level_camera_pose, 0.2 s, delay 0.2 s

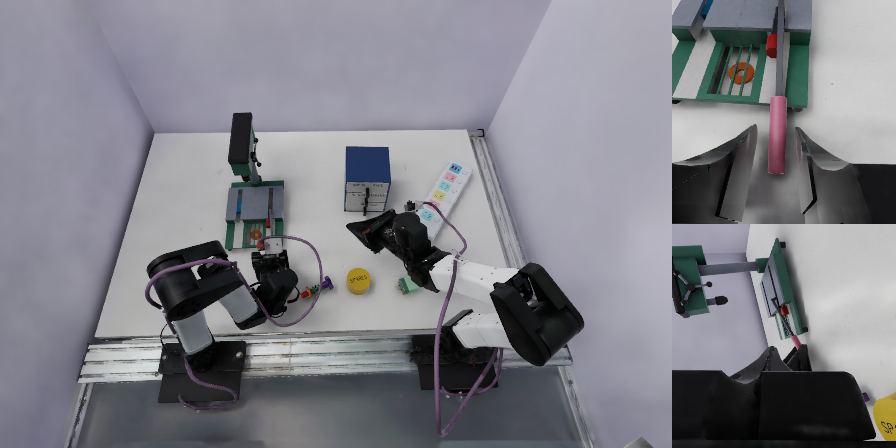R 52 811 474, -55 36 75, 30 93 -23, 0. L -168 924 439, -14 26 95, 99 4 13, 38. Camera 954, 1 86 51, 100 -1 0
R513703369445536575530593477000 L458731360486526595599504513038

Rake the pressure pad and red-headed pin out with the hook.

R513702368445536575530593477000 L459731360488526596599503512038
